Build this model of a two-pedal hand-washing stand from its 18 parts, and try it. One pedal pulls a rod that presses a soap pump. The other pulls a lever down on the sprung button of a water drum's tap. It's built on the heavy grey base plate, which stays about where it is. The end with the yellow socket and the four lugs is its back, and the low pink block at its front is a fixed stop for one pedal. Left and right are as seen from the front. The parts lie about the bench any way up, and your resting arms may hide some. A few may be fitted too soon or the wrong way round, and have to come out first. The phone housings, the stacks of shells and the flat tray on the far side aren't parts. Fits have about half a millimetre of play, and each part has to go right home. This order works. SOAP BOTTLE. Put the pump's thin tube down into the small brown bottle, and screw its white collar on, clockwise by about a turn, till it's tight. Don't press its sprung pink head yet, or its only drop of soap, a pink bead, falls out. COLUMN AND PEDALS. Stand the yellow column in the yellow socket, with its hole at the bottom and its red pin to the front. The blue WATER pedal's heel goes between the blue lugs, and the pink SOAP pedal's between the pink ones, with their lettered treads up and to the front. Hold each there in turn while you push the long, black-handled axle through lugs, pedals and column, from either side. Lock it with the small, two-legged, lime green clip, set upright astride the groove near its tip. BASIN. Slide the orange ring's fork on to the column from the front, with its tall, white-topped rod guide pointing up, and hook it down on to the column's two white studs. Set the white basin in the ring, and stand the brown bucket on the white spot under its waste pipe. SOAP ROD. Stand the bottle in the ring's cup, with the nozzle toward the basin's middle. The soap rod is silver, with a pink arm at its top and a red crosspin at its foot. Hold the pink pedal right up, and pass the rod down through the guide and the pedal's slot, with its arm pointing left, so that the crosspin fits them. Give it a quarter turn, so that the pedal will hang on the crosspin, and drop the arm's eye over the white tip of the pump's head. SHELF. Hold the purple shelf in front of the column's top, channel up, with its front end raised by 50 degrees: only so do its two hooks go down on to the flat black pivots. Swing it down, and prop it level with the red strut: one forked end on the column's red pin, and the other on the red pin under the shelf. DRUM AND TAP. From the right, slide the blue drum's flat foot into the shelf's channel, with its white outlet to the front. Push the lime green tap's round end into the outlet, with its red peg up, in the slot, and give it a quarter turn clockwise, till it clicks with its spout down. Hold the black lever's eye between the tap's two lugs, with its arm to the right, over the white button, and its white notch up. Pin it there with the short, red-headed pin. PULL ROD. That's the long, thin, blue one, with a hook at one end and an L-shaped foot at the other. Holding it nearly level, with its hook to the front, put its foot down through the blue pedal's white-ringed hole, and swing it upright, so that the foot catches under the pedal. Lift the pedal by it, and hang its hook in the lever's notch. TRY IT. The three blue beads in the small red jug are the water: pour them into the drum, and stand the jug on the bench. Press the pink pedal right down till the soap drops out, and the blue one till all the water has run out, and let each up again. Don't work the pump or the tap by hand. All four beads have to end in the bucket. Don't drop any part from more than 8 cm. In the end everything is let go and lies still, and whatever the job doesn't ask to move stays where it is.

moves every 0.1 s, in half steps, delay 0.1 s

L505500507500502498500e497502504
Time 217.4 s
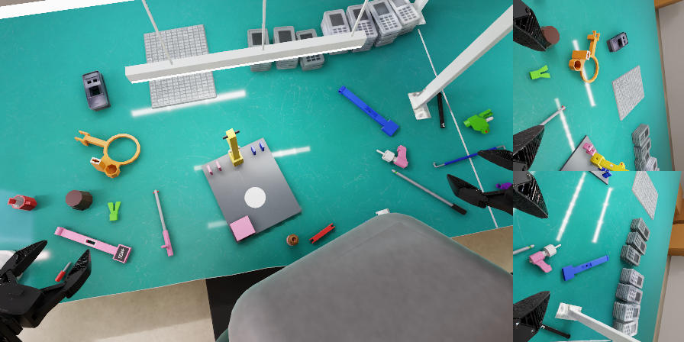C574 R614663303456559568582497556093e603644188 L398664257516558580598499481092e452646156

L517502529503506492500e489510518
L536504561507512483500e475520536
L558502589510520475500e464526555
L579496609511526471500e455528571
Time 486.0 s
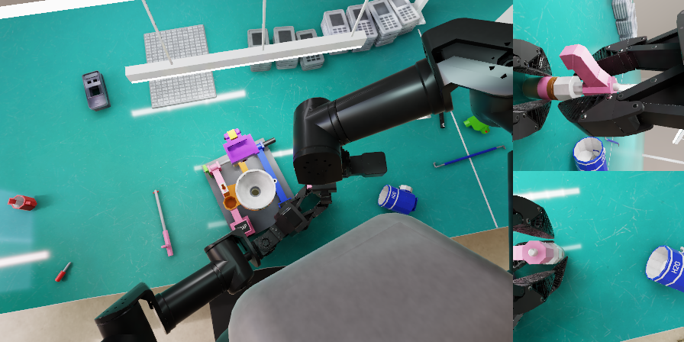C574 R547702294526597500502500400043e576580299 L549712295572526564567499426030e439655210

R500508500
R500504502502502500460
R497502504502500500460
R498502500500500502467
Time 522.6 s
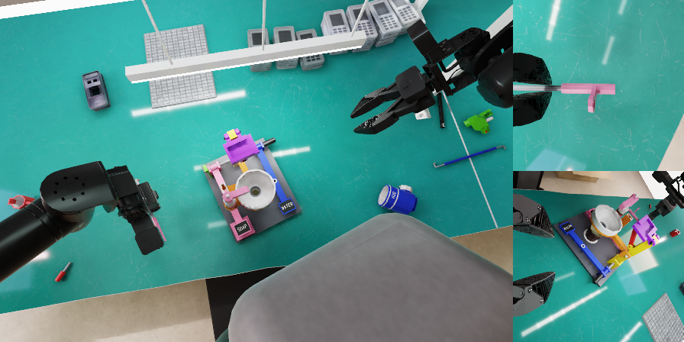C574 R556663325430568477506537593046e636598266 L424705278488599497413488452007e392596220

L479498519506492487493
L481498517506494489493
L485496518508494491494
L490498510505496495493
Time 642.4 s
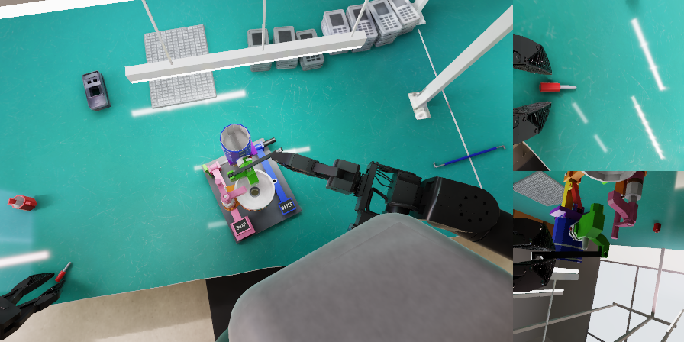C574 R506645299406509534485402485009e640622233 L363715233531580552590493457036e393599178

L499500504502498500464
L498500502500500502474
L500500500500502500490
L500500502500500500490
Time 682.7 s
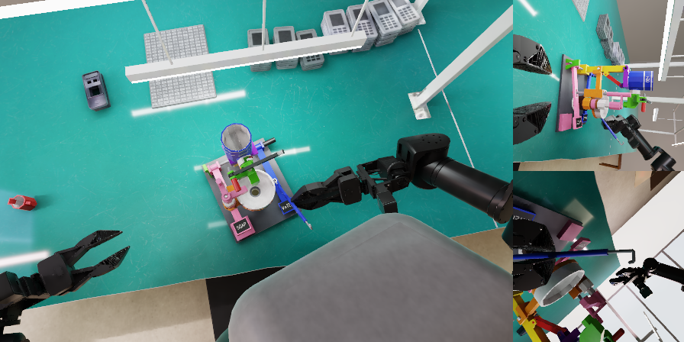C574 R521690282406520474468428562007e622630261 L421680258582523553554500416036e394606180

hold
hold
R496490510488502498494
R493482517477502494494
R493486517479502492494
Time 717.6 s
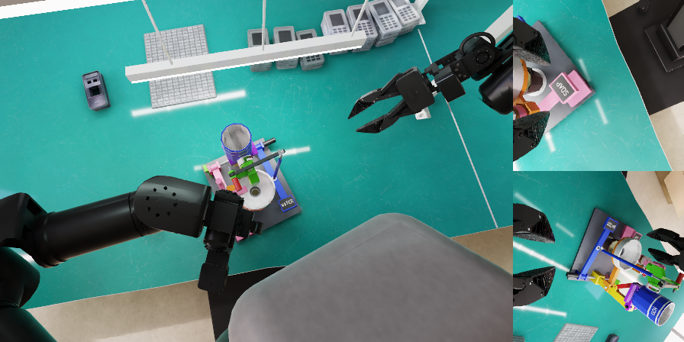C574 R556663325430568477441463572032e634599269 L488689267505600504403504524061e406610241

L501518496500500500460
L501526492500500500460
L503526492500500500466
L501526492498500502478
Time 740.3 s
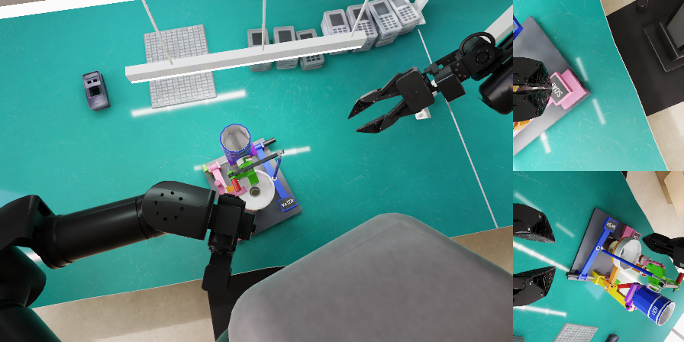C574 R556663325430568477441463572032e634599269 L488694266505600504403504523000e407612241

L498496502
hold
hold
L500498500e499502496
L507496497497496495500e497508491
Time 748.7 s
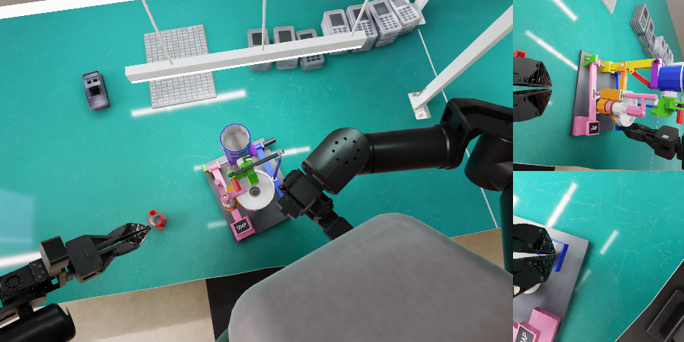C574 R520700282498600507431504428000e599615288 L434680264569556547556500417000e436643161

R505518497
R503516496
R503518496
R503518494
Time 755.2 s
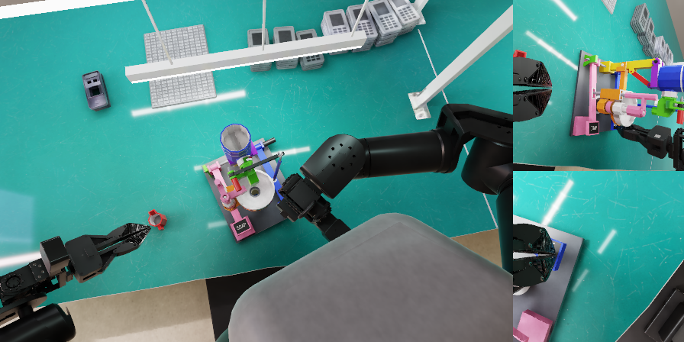C574 R521704281499600506431504428000e598617287 L434680264569556547556500417000e436643161

R499476506
R499474506
R499474506
R497472506
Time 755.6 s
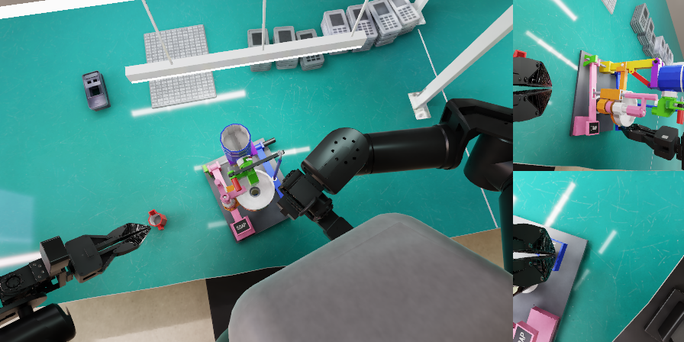C574 R520699282499600506431504428000e598615288 L434680264569556547556500417000e436643161

R497472506
R497470508
R499468508
R499474508
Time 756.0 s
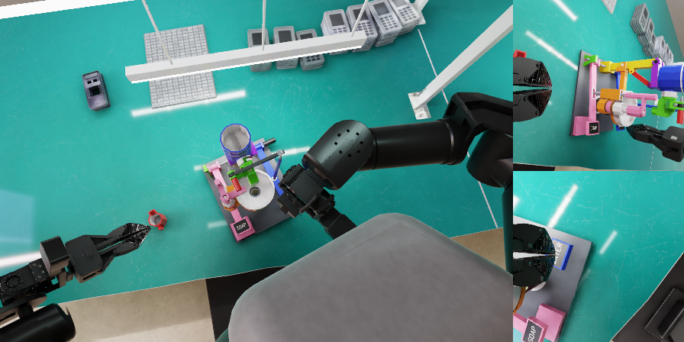C574 R520694282499600506431504428000e599613289 L434680264569556547556500417000e436643161

R499486506
R500496502
hold
hold
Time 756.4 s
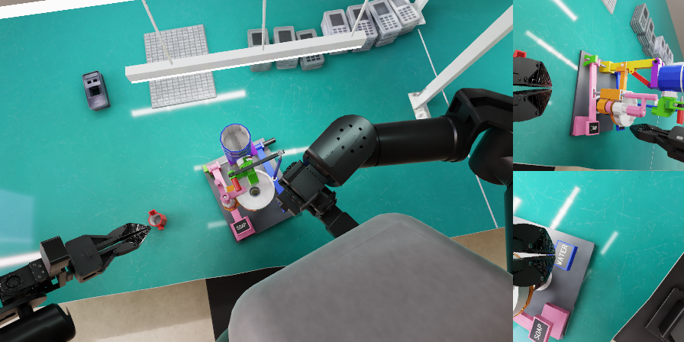C574 R520691283498600507431504428000e600611289 L434680264569556547556500417000e436643161

R506490515500510502500e515494496
R517464552494534509500e548478490
R532432597493560519500e585458478
R543410629496574526500e601448465
R548406624500568526500e592450461
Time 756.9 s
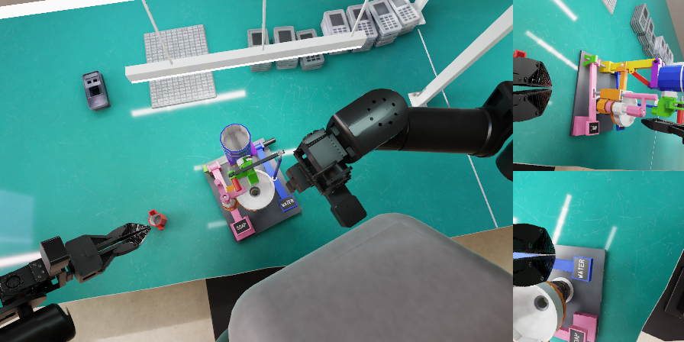C574 R524682295491599503413493451000e609607287 L434680264569556547556500417000e436643161

R538430588501544518500e560466470
R518468538501518506500e525486486
R505494509
hold
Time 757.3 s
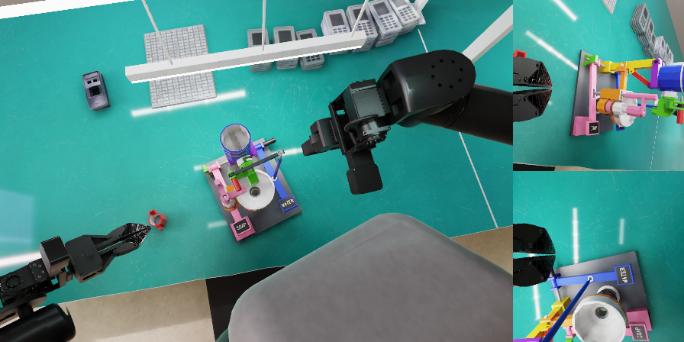C574 R530671310482598507404484476000e620600282 L434680264569556547556500417000e436643161

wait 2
R489498504e491498507
R465494514505504495500e463492528
R437488526511506486500e426478554
R420482531516506476500e389458568
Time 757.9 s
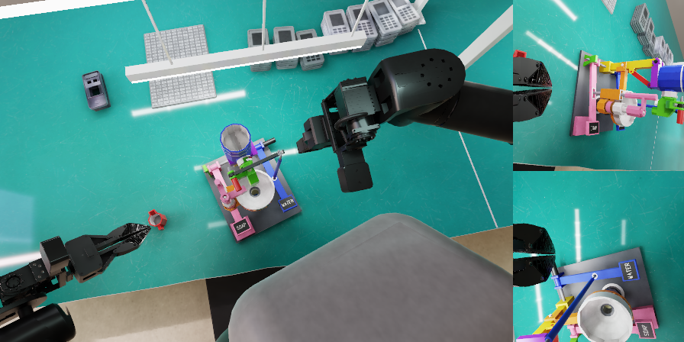C574 R525670312485598510403488478000e614598286 L434680264569556547556500417000e436643161

R420472539526508468500e364436568
R436462544533510461500e352416556
R457452547540514458500e354404534
R479446551543516461500e370406514
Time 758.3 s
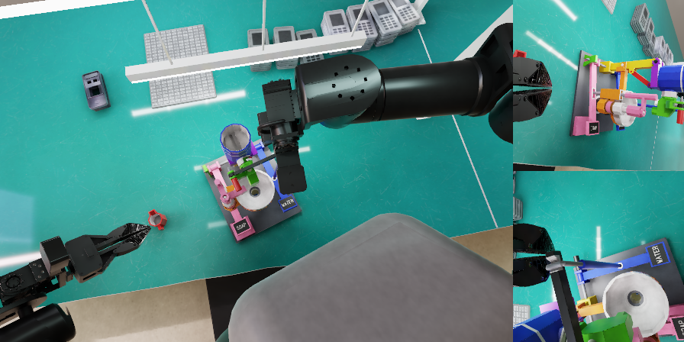C574 R511664319510595528402514487000e589587297 L434680264569556547556500417000e436643161

R492448545538512470500e399422499
R499464530525508482500e440450494
R502482514512504492500e476480496
R503496505
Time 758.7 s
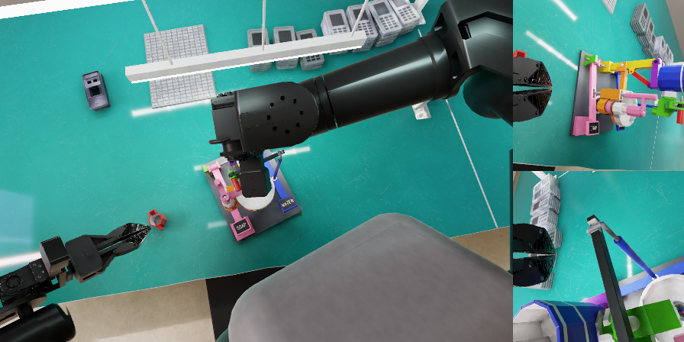C574 R509656326529584546406533500000e571573298 L434680264569556547556500417000e436643161

R501500504
hold
hold
hold
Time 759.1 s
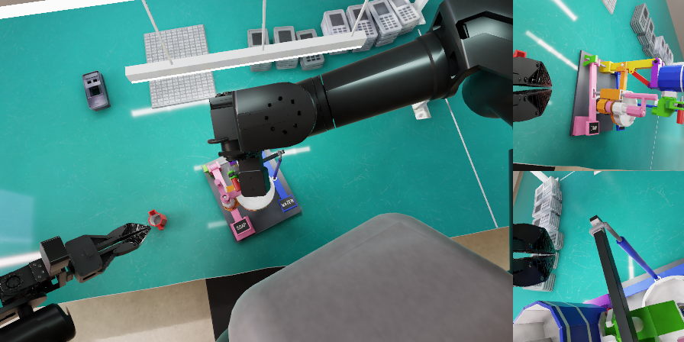C574 R509655327530583547406534500000e571573298 L434680264569556547556500417000e436643161

hold
R512500502500500500518 L491494494500500500518
R522500504500500500518 L484488489500500500518
R518500503500500500516e509470495 L485490491500500500515e474476483
R516498503500500500525e505464493 L487492492500500500525e469470480
R521494506502500498521 L486494487498500502521
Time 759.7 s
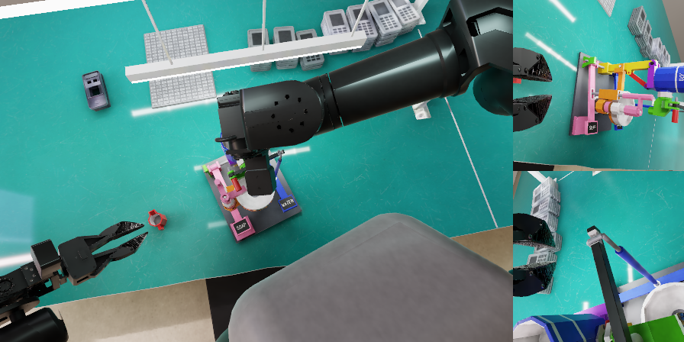C574 R512656327530583546406533500020e573571298 L432678263569555547557500417019e434641159

R523498506500500500514 L484492489498500502515
R514500502500500500505 L487492494500500500505
R512498502500500500520e503474494 L489492494500500500520e478476486
R514498502500500500519e503468492 L489492492500500500519e474472483
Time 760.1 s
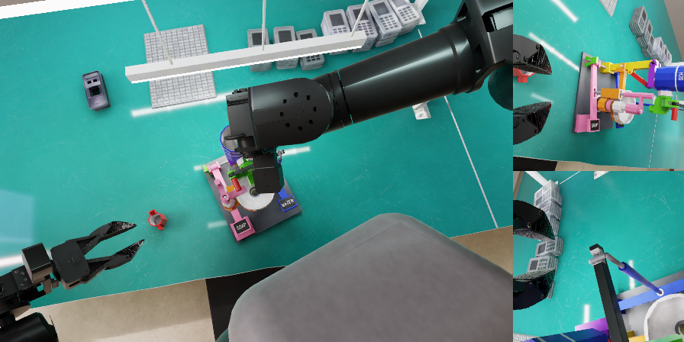C574 R515656328530583546406534500039e575568297 L430677261569555547556500417038e431638158

R517494507502500500514 L488496490498500502514
R516498503500500500505 L489496494500500502505
R514500502 L489494494
R506500501 L492496497e485482491
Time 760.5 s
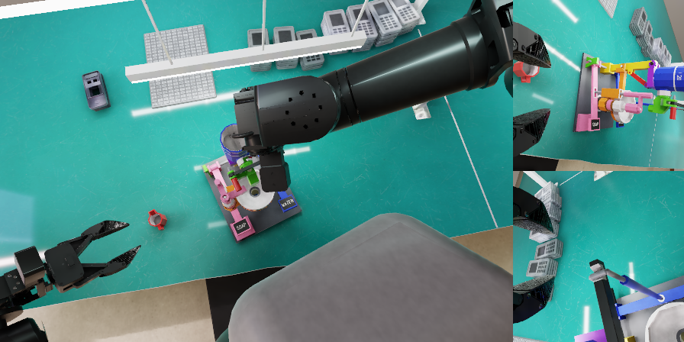C574 R518655329530583547406534500055e576564296 L428675260569556547556500417054e428635155

R506500499500500500519e499482496 L492496497500500500519e483480491
R508500499500500500519e499478494 L493498493498500500519
R510496502502500500515 L493496495498498500515
R508498501502500500506 L492496497500500500506
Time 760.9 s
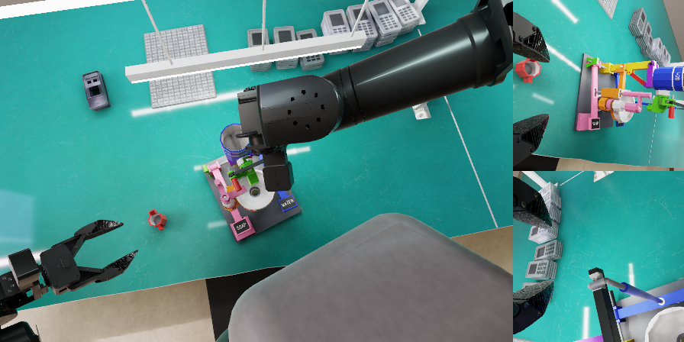C574 R520655329530583547406534500071e576562296 L427674259569556547556500417070e426632154

R508500501 L494496497
R508500501 L492496497e487484494
R508498501 L492494497e485480493
R506498501 L492498497
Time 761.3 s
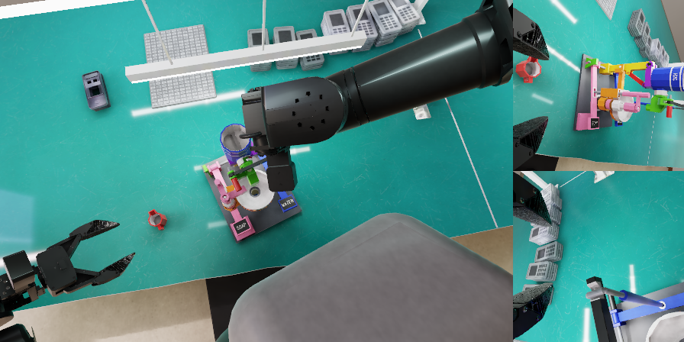C574 R521655329530583547406534500075e577561296 L426673258569555547556500417074e425631154

R506500501500500500518 L494498497500500500519
R508500501500500500518e501486496 L494496497500500500519
R508500501500500500515e503484494 L492496497500500500515
R508498501500500500506 L492496497500498500506
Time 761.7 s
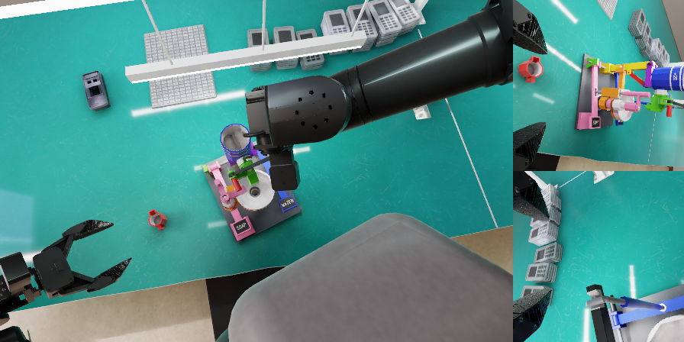C574 R522655330530583547406534500089e578560295 L425673258569555547556500417089e424629153

R508500499 L492496497e491486494
R506498499 L496496497e489484494
hold
hold
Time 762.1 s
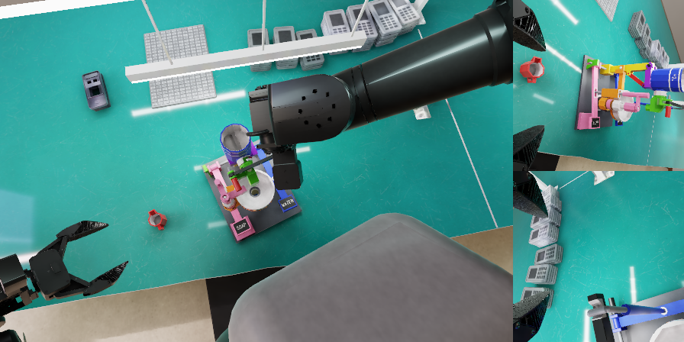C574 R524655330530583547406534501093e579559295 L424672257569555547557500418092e423628152

hold
hold
hold
hold
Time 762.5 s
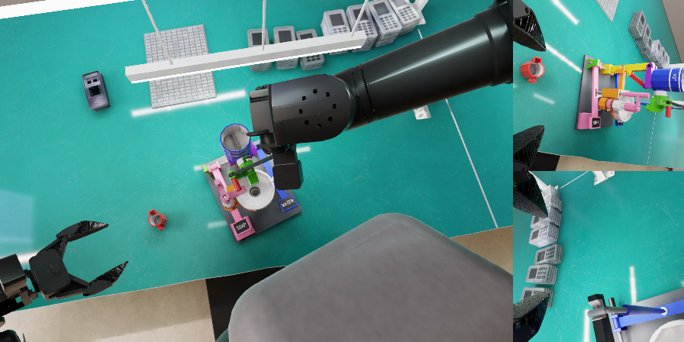C574 R524655330530583547406534500093e579559295 L424672257569555547557500418092e423628152

hold
hold
hold
hold
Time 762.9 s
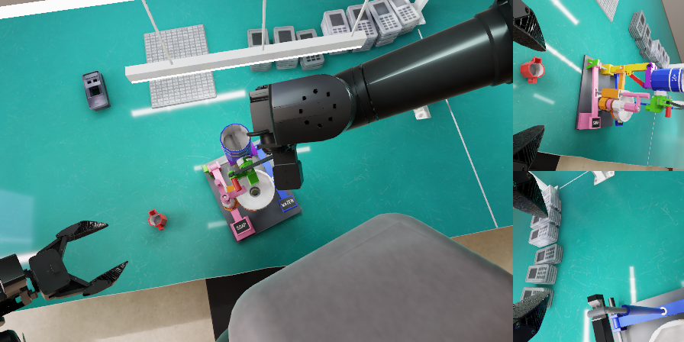C574 R524655330530583547406534500093e579559295 L424672257569555547557500418092e423628152

hold
hold
hold
hold
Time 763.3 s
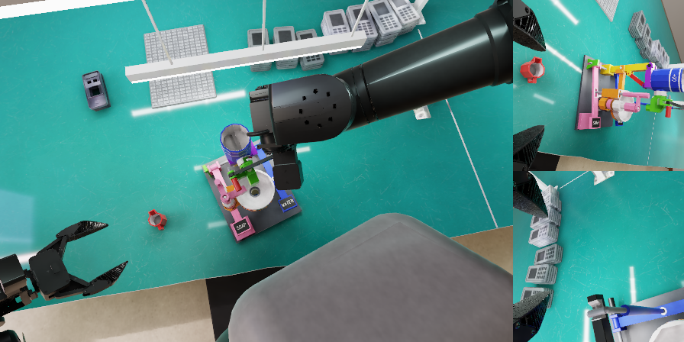C574 R524655330530583547406534500093e579559295 L424672257569555547557500418092e423627152

done
